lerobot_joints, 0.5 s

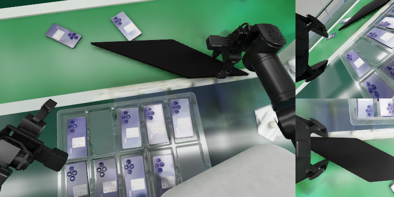R joints -50 -21 30 -38 40 3 77, 554 -293 3, 2 20 -98, 100 -10 0, 87. L joints 44 62 30 -129 -53 -11 -53, 399 386 173, 58 -1 -82, -58 70 -42, 92. Camera 169 72 878, 31 -5 -95, -15 -99 0
{"right_j1.pos": -50.1, "right_j2.pos": -20.8, "right_j3.pos": 30.1, "right_j4.pos": -37.8, "right_j5.pos": 40.2, "right_j6.pos": 2.6, "right_j7.pos": 76.8, "right_grip.pos": 94, "left_j1.pos": 43.7, "left_j2.pos": 61.9, "left_j3.pos": 30.0, "left_j4.pos": -129.3, "left_j5.pos": -53.2, "left_j6.pos": -11.2, "left_j7.pos": -52.7, "left_grip.pos": 100}

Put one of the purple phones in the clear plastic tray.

{"right_j1.pos": -48.3, "right_j2.pos": -25.3, "right_j3.pos": 30.9, "right_j4.pos": -41.0, "right_j5.pos": 39.4, "right_j6.pos": -6.1, "right_j7.pos": 79.3, "right_grip.pos": 50, "left_j1.pos": 36.9, "left_j2.pos": 77.5, "left_j3.pos": 19.6, "left_j4.pos": -124.4, "left_j5.pos": -51.2, "left_j6.pos": -10.7, "left_j7.pos": -50.8, "left_grip.pos": 100}
